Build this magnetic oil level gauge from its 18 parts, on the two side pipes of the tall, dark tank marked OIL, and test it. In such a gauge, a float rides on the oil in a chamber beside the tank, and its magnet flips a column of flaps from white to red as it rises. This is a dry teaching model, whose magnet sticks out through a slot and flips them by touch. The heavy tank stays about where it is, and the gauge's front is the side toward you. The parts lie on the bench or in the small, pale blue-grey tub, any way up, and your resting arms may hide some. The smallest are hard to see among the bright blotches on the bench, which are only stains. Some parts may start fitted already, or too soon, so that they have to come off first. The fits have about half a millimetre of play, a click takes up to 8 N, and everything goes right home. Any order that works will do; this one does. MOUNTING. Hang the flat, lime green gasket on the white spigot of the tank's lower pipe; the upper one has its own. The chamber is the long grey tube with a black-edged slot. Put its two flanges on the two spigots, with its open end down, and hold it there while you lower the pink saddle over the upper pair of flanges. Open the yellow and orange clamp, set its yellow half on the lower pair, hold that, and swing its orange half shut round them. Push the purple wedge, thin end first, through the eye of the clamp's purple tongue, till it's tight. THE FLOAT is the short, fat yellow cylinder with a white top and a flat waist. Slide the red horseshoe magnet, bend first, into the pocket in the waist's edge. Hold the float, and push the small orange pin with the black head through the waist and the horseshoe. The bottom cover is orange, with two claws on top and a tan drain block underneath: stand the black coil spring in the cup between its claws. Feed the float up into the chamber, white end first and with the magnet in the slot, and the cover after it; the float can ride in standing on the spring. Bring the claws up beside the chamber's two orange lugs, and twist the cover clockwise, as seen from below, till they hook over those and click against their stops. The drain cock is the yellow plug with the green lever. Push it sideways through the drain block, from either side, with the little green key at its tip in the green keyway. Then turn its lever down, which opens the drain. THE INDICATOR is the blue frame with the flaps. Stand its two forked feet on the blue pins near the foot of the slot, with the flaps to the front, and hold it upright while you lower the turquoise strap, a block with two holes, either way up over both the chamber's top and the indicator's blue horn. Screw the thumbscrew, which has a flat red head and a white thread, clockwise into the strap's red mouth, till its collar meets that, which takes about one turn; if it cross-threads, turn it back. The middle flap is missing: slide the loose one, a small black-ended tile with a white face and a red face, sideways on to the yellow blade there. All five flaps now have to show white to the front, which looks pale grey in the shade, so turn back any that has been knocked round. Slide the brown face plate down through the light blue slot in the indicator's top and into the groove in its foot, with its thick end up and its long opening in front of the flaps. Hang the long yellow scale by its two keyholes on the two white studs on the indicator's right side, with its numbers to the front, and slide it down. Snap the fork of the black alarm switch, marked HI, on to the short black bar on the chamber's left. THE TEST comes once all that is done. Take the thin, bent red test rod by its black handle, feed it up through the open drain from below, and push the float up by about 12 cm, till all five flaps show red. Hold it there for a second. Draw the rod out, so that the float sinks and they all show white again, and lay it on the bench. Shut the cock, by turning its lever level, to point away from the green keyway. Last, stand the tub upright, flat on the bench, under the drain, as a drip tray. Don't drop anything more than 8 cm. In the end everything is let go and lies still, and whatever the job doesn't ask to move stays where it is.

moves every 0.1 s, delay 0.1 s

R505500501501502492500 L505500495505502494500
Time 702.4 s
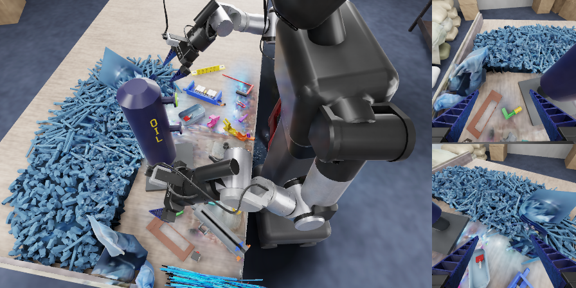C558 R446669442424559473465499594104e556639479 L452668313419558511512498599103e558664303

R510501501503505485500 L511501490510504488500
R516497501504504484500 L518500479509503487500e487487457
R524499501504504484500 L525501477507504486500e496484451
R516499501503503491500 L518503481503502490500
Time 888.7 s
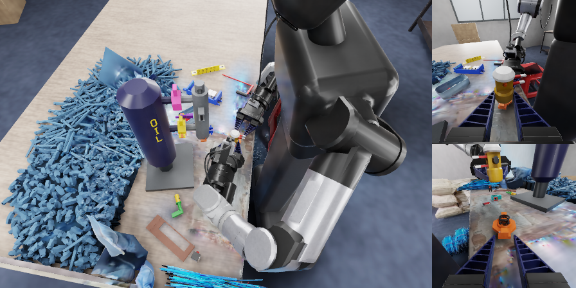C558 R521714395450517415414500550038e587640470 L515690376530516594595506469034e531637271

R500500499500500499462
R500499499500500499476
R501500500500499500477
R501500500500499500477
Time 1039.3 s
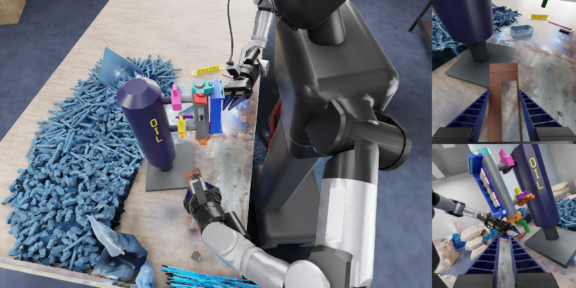C558 R507666391456484412416542534021e551620490 L481704337469549582593496537059e546624254

R504519503496508494500 L515491526504503505490
R507523502495508493500 L520490531505504506490
R505516501497506495500 L513493520503502504490
R503513501497506495500e516513493 L513493520503501504490
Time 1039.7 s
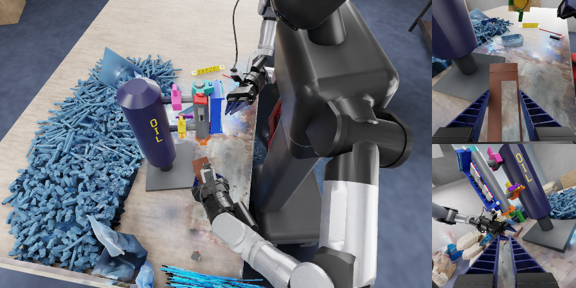C558 R508673392446483418424551540021e557627487 L488701347469542585594500534059e550627255

R502514500496508494500 L515491526504502506490
R502517500496509493500 L520490532505502506490
R501511500497506496500 L511493520503501505490
R499508499497506496500 L512493521504501506490
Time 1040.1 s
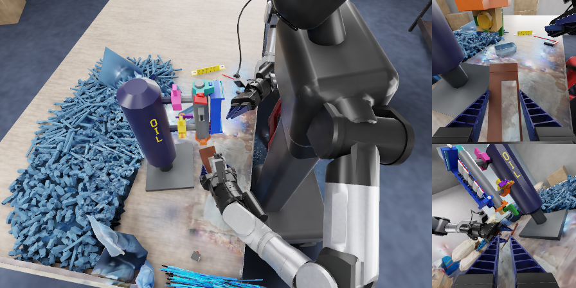C558 R509678392437484424432558544021e562632484 L493698356468536588594505533059e555632257

R497508498496508494500 L513491525504500508490
R497507496496508493500 L517490529505499507490
R498505497497505495500 L511493520503499505490
R496501496498503498500 L509494517502499505490
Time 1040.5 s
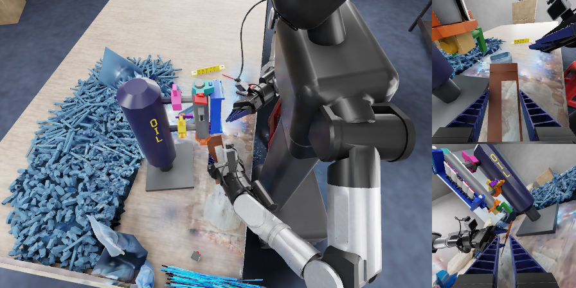C558 R508682391428487432442566548021e566636481 L499694367464527589593511534059e562639261

R493500495498503498500 L507493516502498507490
R493499495498503499500 L507493515502498506490
R494498495 L505496510501498505490
R495499496500501499500 L504496509501498505490
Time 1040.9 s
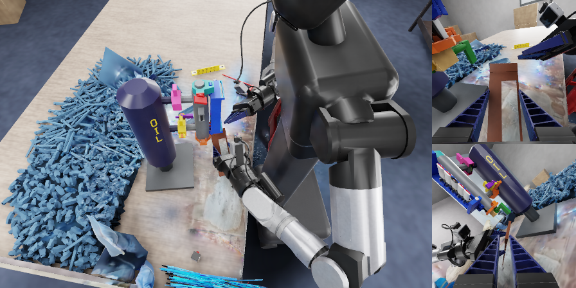C558 R506682389426487435445569548021e567638480 L502692373460522589591518537059e568643264

R496499497 L503497507501499504490
R497499498499501500500 L502497506501499503490
R498499499 L501498503
L500497502500498504490
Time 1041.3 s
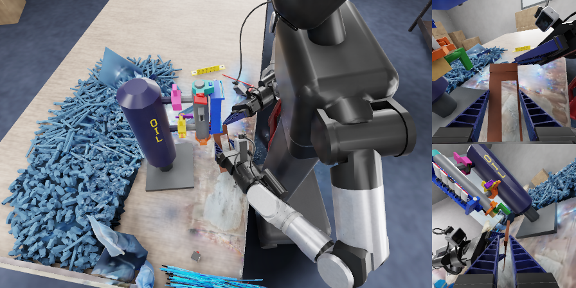C558 R505682388425487435446569548021e567638479 L503691375458519589590520538059e573646268

L497495501500495508490
L498495502501494509490
L499496502501494508490
L499499500500497504490
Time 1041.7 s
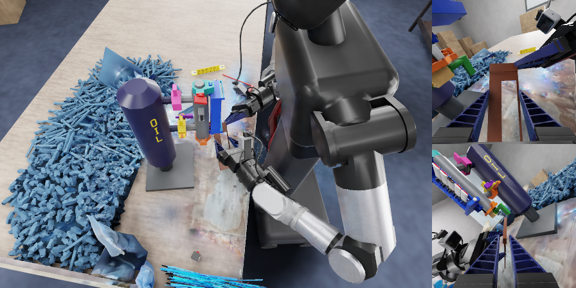C558 R505682388425487435446569548021e567638479 L503688376449513585584530545059e581649273

Le500500500
L498501499
hold
hold
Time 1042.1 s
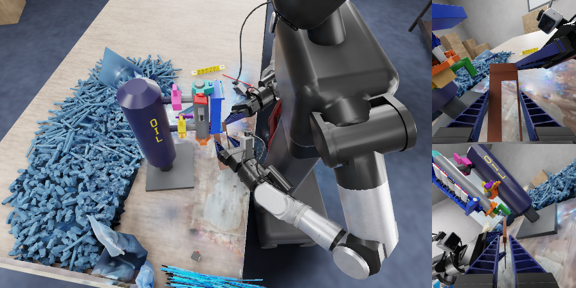C558 R505682388425487435446569548021e567638479 L502688376449512585584530546059e583649275

hold
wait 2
R495499496
R491499494501500499500
R491498493
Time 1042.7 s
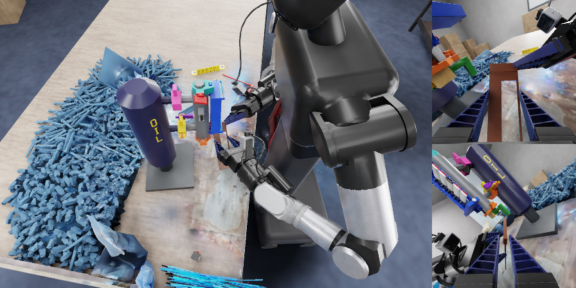C558 R504682387424487436447569549021e567639479 L502688376449512585583531546059e583650275

R495498496
R495499496
R495500496
R495499496
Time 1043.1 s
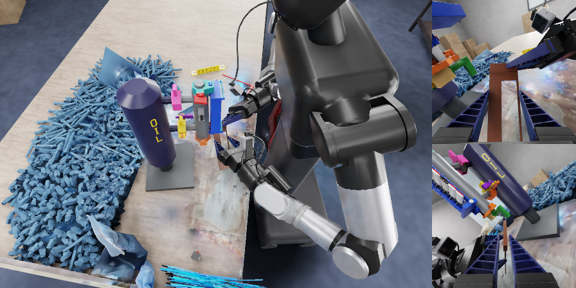C558 R501681385424488436447569549021e566639479 L502688376449513585583531545059e583650275

R496500496
R495499495
R495499496
R497499498500500500479
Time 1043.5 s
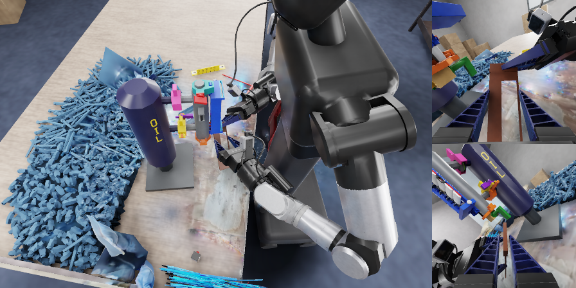C558 R499681384424488436447569549021e566640478 L502688376449513585583531545059e583649275

R500500499500500500479
R500501499500500500491
R501500499500500500494
R501500499500500500494
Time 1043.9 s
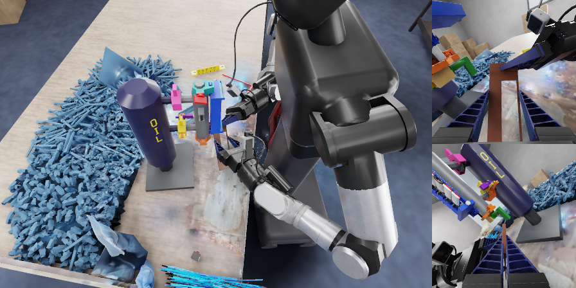C558 R499681384424488436448569549007e566641478 L502689376449513585583531545059e583649274

R501500499500500500494
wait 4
L500499500500500500514
L500499500500500500510
L500499500500500500508
hold
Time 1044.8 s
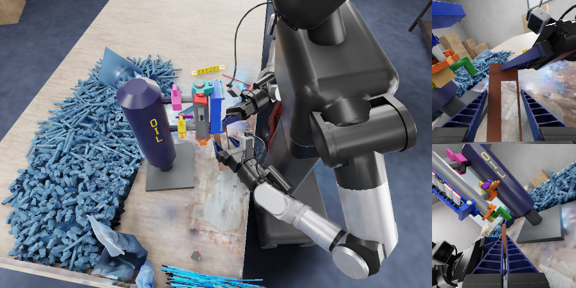C558 R499680383424488436447569549007e565640478 L502689376449513585583531545069e583649274

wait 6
R495500509502496501494 L507499490
R491499518504492502494 L513498480
R490490521506488505494 L511491470496503504500
R492481519507484506494 L507483467493508509500
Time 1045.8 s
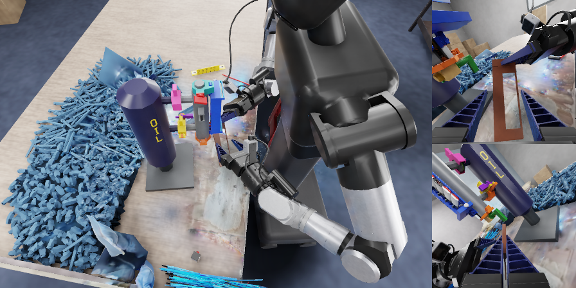C558 R497680389432490428441566547007e559632483 L506687369451514586584533543069e585643269

R494470518508483507494 L501469464492509511500
R496463516508483507494 L496460463491508510500
R498455513507483506494 L493452466491508509500
R498449512507483507494 L491450470492507508500
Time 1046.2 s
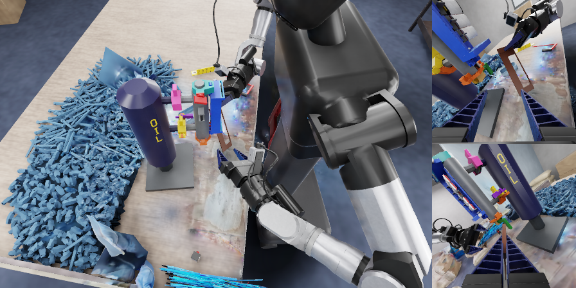C558 R495668396450494414427556538007e549615491 L506675356458518589583547529069e583629258

R500443510506483508494 L490449474492506507500
R500440507506484508494 L489449475492505506500
R501439503506485507494 L489448478491505505500
R502439501505486507494 L488448479490505505500e493439495
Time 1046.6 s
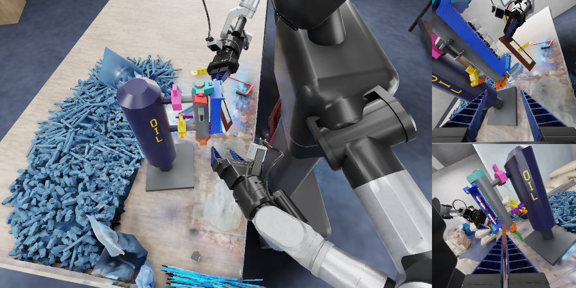C558 R495643400474500403414545523007e545587492 L501651343464527590580558515069e579604249

R503439498505487508494 L488446483489505505500
R503441496505488507494 L488447484488505504500
R504440492504488507494 L487444486485505504500
R504441490504489508494 L484442487484504505500
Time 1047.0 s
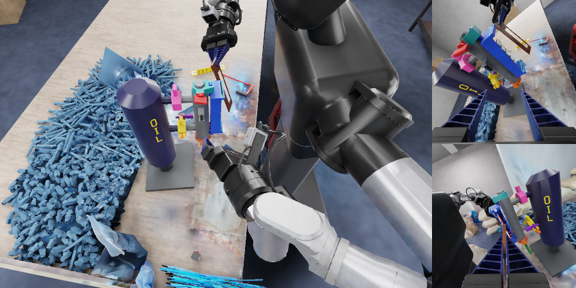C558 R496619399491505401408537510007e549569488 L496629337470540586579562499069e576586248

R505441487504490508494 L485447491483505505500
R505442485504490507494e508475487 L487453495482505504500
R503452485504492507494e505482490 L491468498484504503500
R502463485503495506494 L494481500487503502500
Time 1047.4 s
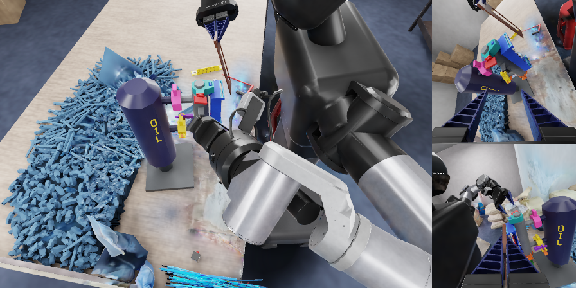C558 R498596394503511401404528500007e552560485 L492612335473559576576562479069e570577249

R503466485502495505494 L497488501488503500500
R502476490502496503494 L497491501492502501500
R502477488502497504494 L498494500
R503473483502497505494 L499498499
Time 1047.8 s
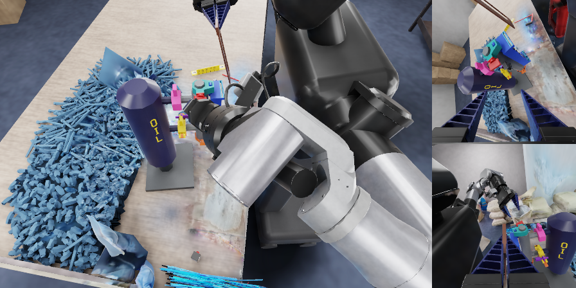C558 R498586389507514401403524497007e552558484 L491609335475567570575559469069e563573250

R503468480502496506494
R502478487501497504494
R502479484501498505494
R502478477502498505494
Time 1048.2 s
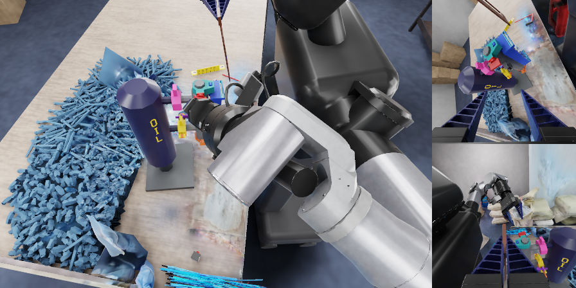C558 R499576382509517402402518494007e550557483 L491608335475567570575559470069e563573250

R503474474502497506494
R501483482502498504494
R501492483503499505494
R501495480503500505494
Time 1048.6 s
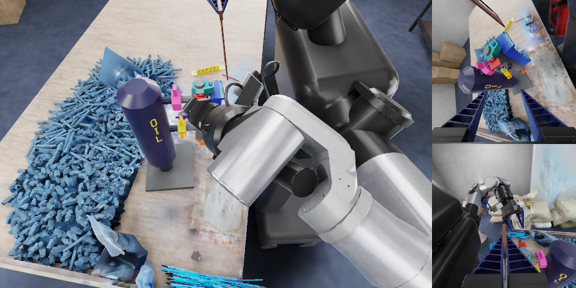C558 R499568373510521403401511492007e548552478 L491608335475567570575559470069e563573250

R502496480503500505494
R502498485502500504494
R501498490
R501503494501499502494
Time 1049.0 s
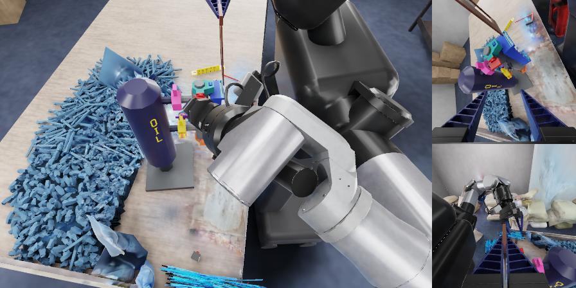C558 R500567367509524403400506493007e548547474 L491608335475567570575559470069e563573250

R501506496
R501507497501500501494
R501506497
R501506498501500502494
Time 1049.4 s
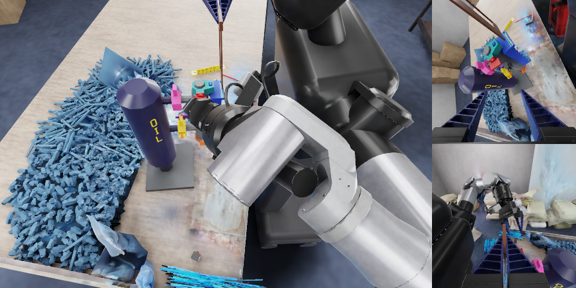C558 R500569366508525404400504492007e547546473 L491608335475567570575559470069e563573250

R501506498
R502505498
R501503498501500500494
hold
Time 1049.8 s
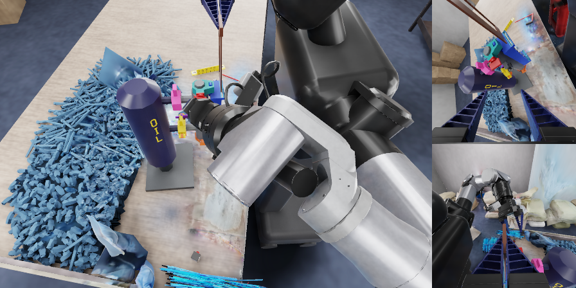C558 R500572365508527404400503493007e547546473 L491608335475567570575559470069e563573250

hold
hold
hold
R502502501499499501494
R503504501
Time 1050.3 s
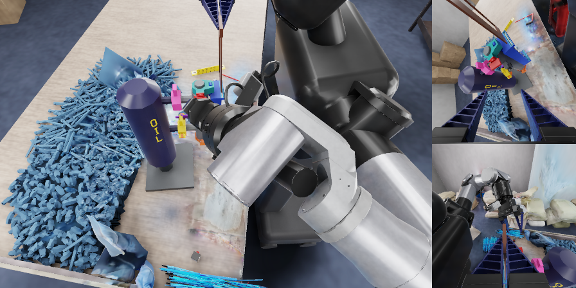C558 R500572365508527404400502492007e547546473 L491608335475567570575559470069e563573250

R504505501498499500494
R504505502498499501494
R503506502498499501494
R502504501
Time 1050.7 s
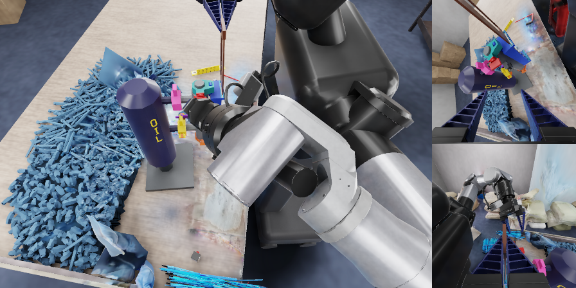C558 R502574366509524403400500491007e547549475 L491608335475567570575559470069e563573250

R501502500
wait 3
R500501501
hold
R500503501
